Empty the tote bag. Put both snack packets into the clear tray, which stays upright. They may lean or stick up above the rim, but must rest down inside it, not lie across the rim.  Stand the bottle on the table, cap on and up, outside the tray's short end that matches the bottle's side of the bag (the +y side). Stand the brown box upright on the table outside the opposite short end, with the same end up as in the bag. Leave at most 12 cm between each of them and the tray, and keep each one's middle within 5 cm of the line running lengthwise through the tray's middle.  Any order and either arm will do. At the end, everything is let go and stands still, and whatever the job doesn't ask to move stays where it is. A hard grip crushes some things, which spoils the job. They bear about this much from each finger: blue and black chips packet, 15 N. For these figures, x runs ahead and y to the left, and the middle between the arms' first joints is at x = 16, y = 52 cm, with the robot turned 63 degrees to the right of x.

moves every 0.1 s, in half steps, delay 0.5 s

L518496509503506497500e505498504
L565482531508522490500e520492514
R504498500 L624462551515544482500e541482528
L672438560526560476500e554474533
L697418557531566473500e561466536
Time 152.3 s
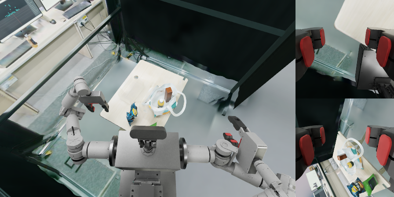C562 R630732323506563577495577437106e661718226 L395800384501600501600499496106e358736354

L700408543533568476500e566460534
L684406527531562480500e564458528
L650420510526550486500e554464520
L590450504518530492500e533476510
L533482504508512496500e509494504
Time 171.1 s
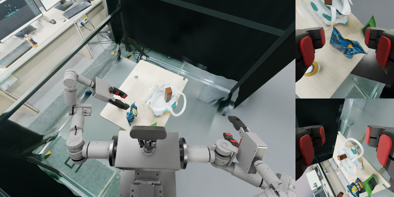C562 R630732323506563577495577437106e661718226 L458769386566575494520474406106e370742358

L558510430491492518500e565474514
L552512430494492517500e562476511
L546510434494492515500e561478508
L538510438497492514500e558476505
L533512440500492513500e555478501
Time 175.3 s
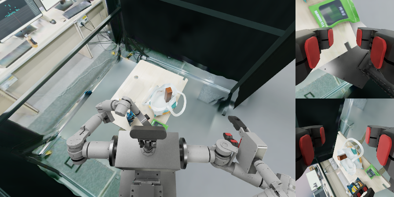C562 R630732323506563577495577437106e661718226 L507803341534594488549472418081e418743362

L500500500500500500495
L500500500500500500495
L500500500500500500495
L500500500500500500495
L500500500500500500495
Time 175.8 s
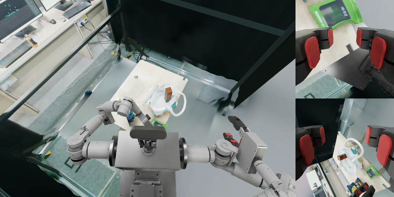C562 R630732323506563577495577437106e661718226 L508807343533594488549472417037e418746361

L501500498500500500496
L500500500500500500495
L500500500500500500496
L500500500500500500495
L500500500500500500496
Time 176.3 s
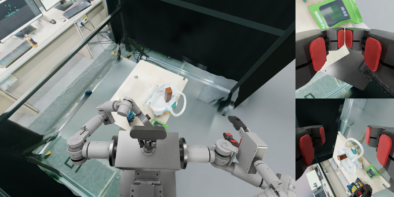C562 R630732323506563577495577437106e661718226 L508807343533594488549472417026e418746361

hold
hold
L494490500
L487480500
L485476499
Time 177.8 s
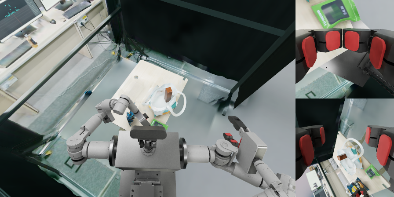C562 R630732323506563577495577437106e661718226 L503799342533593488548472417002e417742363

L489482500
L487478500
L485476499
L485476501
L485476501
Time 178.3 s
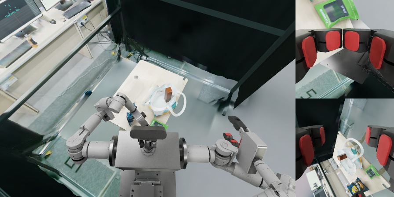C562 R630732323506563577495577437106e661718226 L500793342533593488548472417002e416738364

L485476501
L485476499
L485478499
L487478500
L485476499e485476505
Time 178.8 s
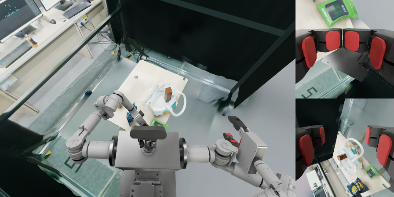C562 R630732323506563577495577437106e661718226 L496786342533593488548472417002e415734365

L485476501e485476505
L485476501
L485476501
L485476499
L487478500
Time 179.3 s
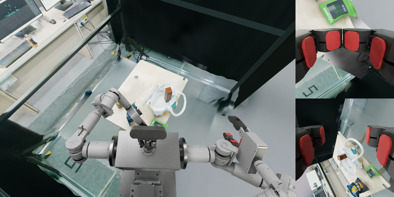C562 R630732323506563577495577437106e661718226 L492780342533593488548472417002e414729366

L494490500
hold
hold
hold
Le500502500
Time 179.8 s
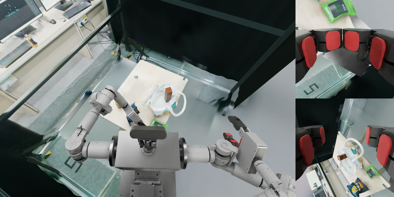C562 R630732323506563577495577437106e661718226 L488774342534593488548472417002e411724367

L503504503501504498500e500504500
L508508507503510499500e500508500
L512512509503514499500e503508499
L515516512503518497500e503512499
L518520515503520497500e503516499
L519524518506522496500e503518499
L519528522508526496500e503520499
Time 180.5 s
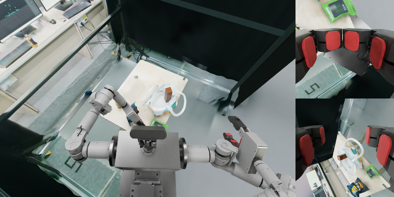C562 R630732323506563577495577437106e661718226 L488773342534593488546473416002e411724367

L521532525508528496500e505520498
L518536526508530495500e503524497
L517540528510530495500e503526497
L517546530510532497500e506524496
L512548530510532497500e504522495
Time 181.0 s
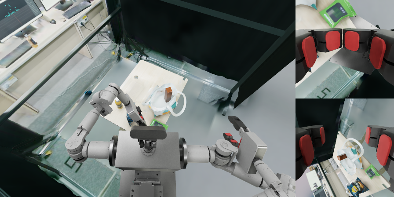C562 R630732323506563577495577437106e661718226 L492779346533593486529475408002e411727367

L510548530511532498500e504524495
L508550531511532498500e506524496
L506552530511532498500e504524495
L503550527511530498500e504522495
L500548523511528500500e504520495
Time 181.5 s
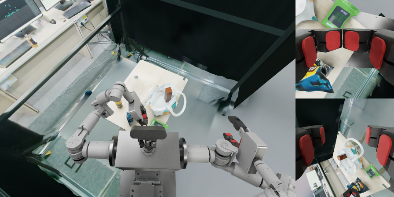C562 R630732323506563577495577437106e661718226 L497789354532593484500483401002e412733366

L500544523508526501500e504516495
L499540521508524501500e504514495
L498536516508520501500e501514496
L498530512506516500500e500514496
L496520509504512500500e499510497
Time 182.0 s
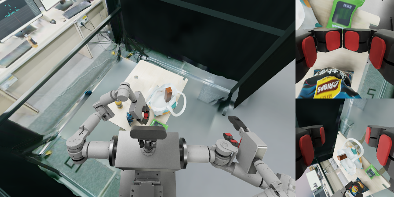C562 R630732323506563577495577437106e661718226 L498804362529595485468495405002e413740364

L498512506502508501500e501506498
L499504502e501502498
hold
hold
hold
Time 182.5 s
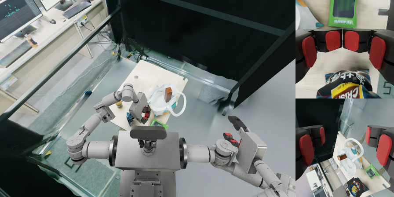C562 R630732323506563577495577437106e661718226 L498812365526596486453500412002e414743363

hold
L504512500500500500540
L509522499501500498540
L511524500501500498527
L511522500
L506518500
L506516500500498500510
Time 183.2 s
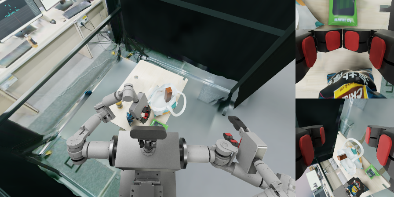C562 R630732323506563577495577437106e661718226 L497814366525596486451500413013e414744363

L506516500
L506516500
L506514500500500500511
L504512500
L504512500
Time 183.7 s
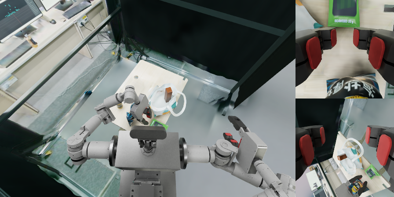C562 R630732323506563577495577437106e661718226 L500819366526596486451500413047e415747362

L504510501500500500509
L502508501
L503508499
L503506499498500499509
L502506501e509512493
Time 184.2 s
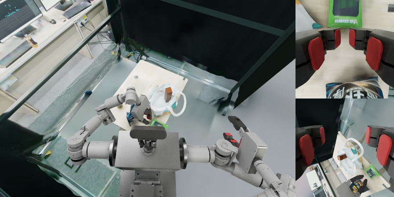C562 R630732323506563577495577437106e661718226 L501823366526596486452500412050e415749361

L502506501e509512493
L500506500502500501510
L500504500
L502504501
L502504501500500500507
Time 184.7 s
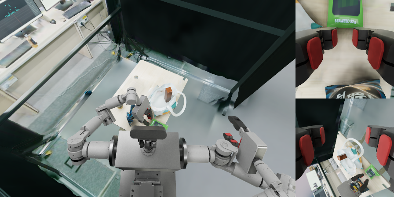C562 R630732323506563577495577437106e661718226 L502825366526595486452500412040e415750361

L500506500498500499508
L501506498
L503504499500500500507
L502504501500500500509
hold
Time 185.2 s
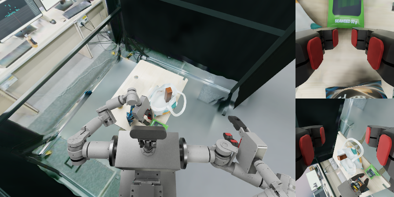C562 R630732323506563577495577437106e661718226 L502826366526596486451500413046e416752360

L500504500500500500505
L501506498500500500509
L500504500
L500504500
L500502500502500501511
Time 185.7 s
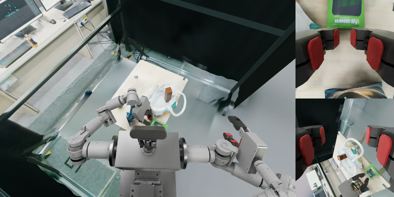C562 R630732323506563577495577437106e661718226 L502827366526595485452500412038e416752359

hold
hold
L500500500500500500512
hold
hold
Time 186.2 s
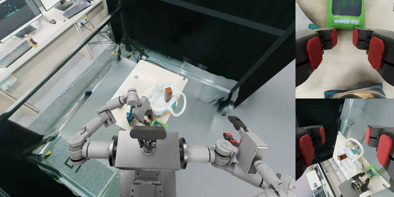C562 R630732323506563577495577437106e661718226 L503828365526595485451500413047e416753359

L500500500500500500509
hold
hold
L500500500500500500508
hold
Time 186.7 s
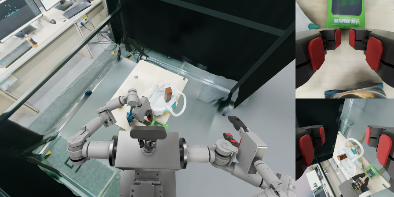C562 R630732323506563577495577437106e661718226 L503828365526596486451500413040e416753359

hold
L500500500500500500510
L502500501500500500507
hold
L500500500500500500509
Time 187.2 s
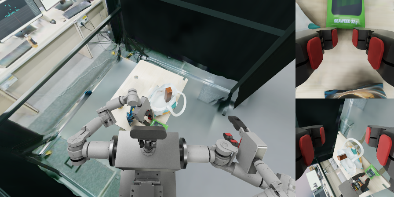C562 R630732323506563577495577437106e661718226 L503828365526596486451500413040e416753359

L500500500500500500508
hold
L500500500500500500506
L500500500500500500509
hold
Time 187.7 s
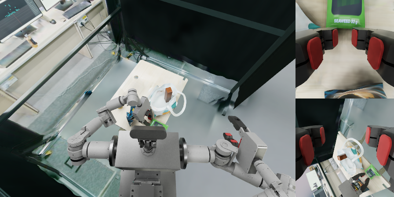C562 R630732323506563577495577437106e661718226 L503828365526596486451500413049e416753359

hold
L500500500500500500509
hold
L500500500500500500505
L500500500500500500512
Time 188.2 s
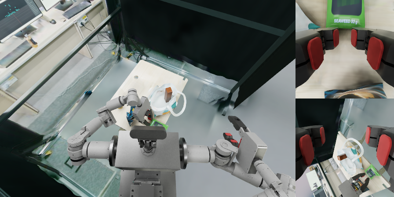C562 R630732323506563577495577437106e661718226 L503828365526596486451500413039e416753359

hold
hold
L500500500500500500512
hold
hold
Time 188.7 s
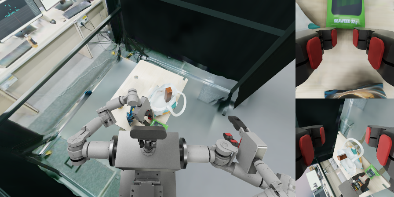C562 R630732323506563577495577437106e661718226 L503828365526596486451500413045e416753359

L500500500500500500513
hold
hold
L500500500500500500509
hold
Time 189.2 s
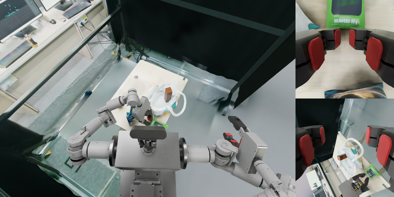C562 R630732323506563577495577437106e661718226 L503828365526596486451500413049e416753359

hold
L500500500500500500509
hold
hold
L500500500500500500510
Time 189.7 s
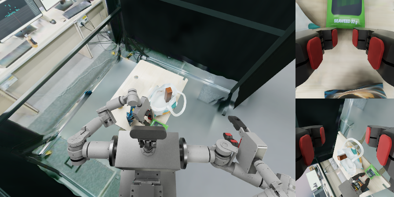C562 R630732323506563577495577437106e661718226 L503828365526596486451500413032e416753359

L500500500500500500507
hold
L500500500500500500509
L500500500500500500508
hold
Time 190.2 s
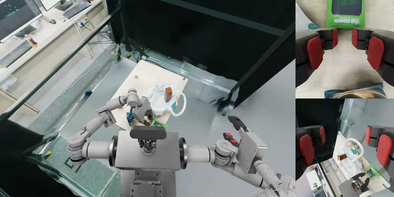C562 R630732323506563577495577437106e661718226 L503828365526596486451500413049e416753359

L500500500500500500508
L500500500500500500509
hold
L500500500500500500506
L500500500500500500509
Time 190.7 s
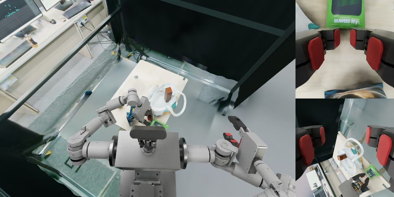C562 R630732323506563577495577437106e661718226 L503828365526596486451500413039e416753359

hold
hold
L500500500500500500509
hold
hold
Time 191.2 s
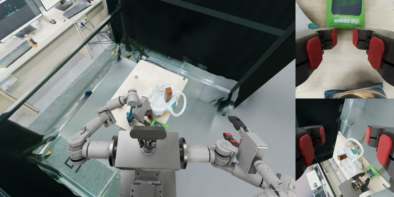C562 R630732323506563577495577437106e661718226 L503828365526596486451500413045e416753359

L500500500500500500510
hold
hold
L500500500500500500513
hold
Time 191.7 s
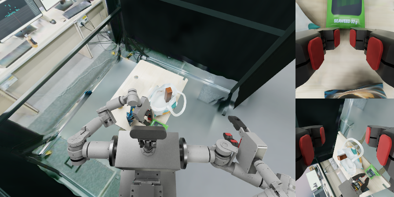C562 R630732323506563577495577437106e661718226 L503828365526596486451500413042e416753359

hold
L499502502500500500508
L500500500
hold
L500500500500500500509
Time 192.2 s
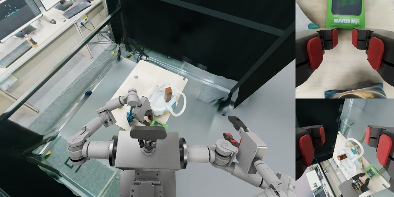C562 R630732323506563577495577437106e661718226 L503828365526596486451500413039e416753359

hold
hold
L500500500500500500509
L500500500500500500507
hold
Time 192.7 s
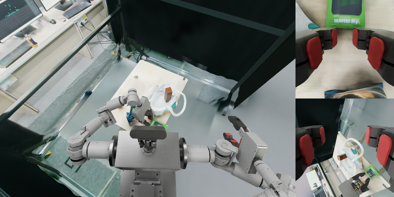C562 R630732323506563577495577437106e661718226 L503829366526596486451500413049e416753359

L500500500500500500506
L500500500500500500508
hold
hold
L500500500500500500510
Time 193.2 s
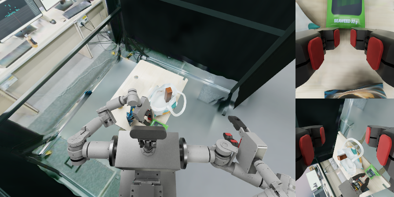C562 R630732323506563577495577437106e661718226 L503829366526596486451500413039e416753359

hold
hold
L500500500500500500511
hold
hold
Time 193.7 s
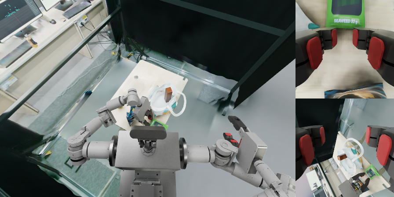C562 R630732323506563577495577437106e661718226 L503829365526596486451500413047e416753359

L498500499500500500513
hold
hold
L500500500500500500508
hold
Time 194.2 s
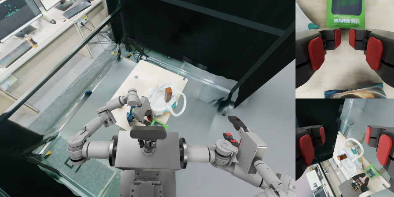C562 R630732323506563577495577437106e661718226 L503829365526596486451500413049e416753359

hold
L500500500500500500509
L500500500500500500505
hold
L500500500500500500509
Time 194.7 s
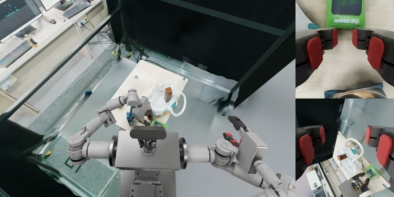C562 R630732323506563577495577437106e661718226 L503829365526596486451500413031e416753359

L502500501500500500507
hold
L500500500500500500507
L500500500500500500508
hold
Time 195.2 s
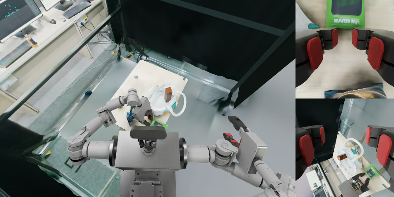C562 R630732323506563577495577437106e661718226 L503829365526596486451500413047e416753359

L500500500500500500505
L500500500500500500510
hold
hold
L500500500500500500510
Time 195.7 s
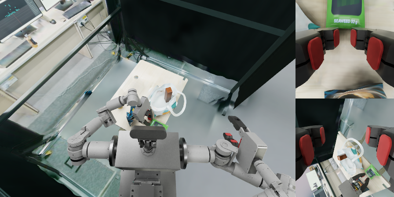C562 R630732323506563577495577437106e661718226 L503829365526596486451500413038e416753359

hold
hold
L500500500500500500514
hold
hold
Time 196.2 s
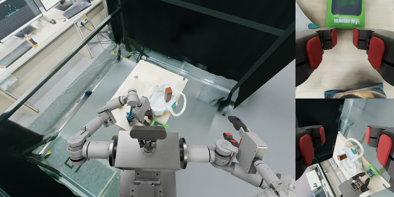C562 R630732323506563577495577437106e661718226 L503829365526596486451500413047e416753359

L500500500500500500513
hold
hold
L500500500500500500509
L500500500500500500495
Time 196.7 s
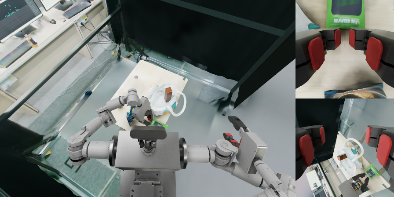C562 R630732323506563577495577437106e661718226 L503829365526596486451500413049e416753359

L500500500500500500495
L500500500500500500495
L500500500500500500495
L500500500500500500495
L500500500500500500495
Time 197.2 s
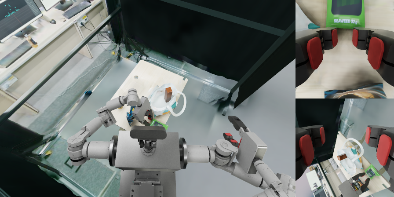C562 R630732323506563577495577437106e661718226 L503829365526596486451500413032e416753359

L500500500500500500496
L500500500500500500495
L500500500500500500496
hold
hold
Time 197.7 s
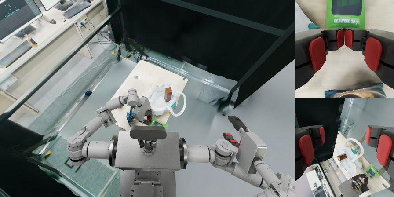C562 R630732323506563577495577437106e661718226 L503828365526596486451500413028e416753359

L500500500500500500507
hold
L500500500500500500507
hold
hold
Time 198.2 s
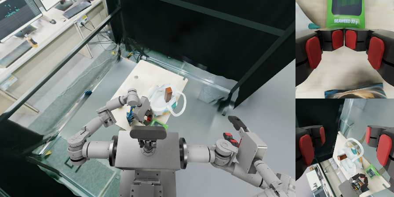C562 R630732323506563577495577437106e661718226 L503828366526596486451500413002e416753359

hold
L500502500
L500506500
L500506500
L500504500
L500504500
L500506500
L500506500
L500504500
L500504500e507510492
L500506500e507512492
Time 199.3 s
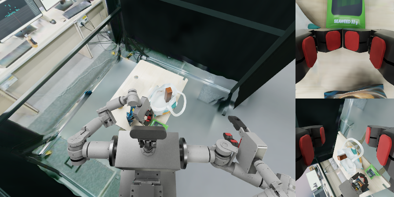C562 R630732323506563577495577437106e661718226 L503829365526595486452500413002e416754359

L501506498
L501504498
L500504500
L500506500
hold
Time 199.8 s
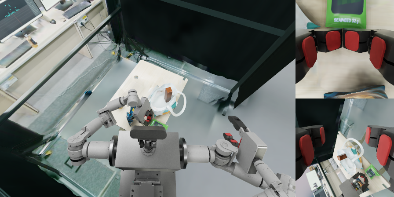C562 R630732323506563577495577437106e661718226 L503831366526596486452500412002e417755358

hold
hold
hold
hold
R494502504499500504500e505500504
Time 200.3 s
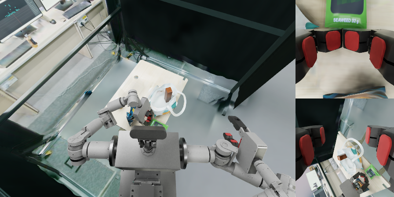C562 R630732323506563577495577437106e661718227 L503832365526595486452500412002e417756358

R481506516495498519500e514498518
R466510532490496537500e528498534
R453512546482498553500e538498553
R440520558472500569500e545500568
R433530569464506578500e548512582
R427544580453510585500e547524597
R425562585442516587500e540536603
R421590586428522584500e532550608
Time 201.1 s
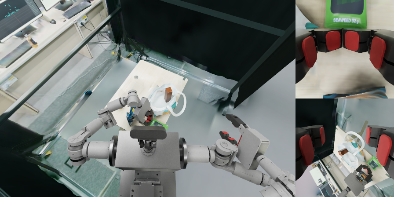C562 R625733327492567574481571433106e665718232 L503832365526595486452500412002e417756358

R415618579419526579500e520566606
R407644565412528569500e509590608
R391666545408524562500e492598595
R380682517408522551500e477598577
R373684486411520539500e467598560
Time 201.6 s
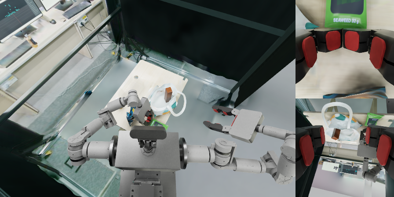C562 R605748350440568543438495421106e675726258 L503832365526595486452500412002e417756358

R377668464419516527500e460592545
R380644449430512521500e457582535
R398618440441508514500e462566522
R420586444458504510500e467550515
R453548465477500504500e480528507
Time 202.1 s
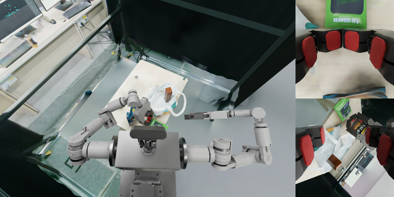C562 R580787360416552513447421470106e675745279 L503832365526595486452500412002e417756358

R482516487491500501500e492510505
hold
hold
hold
hold
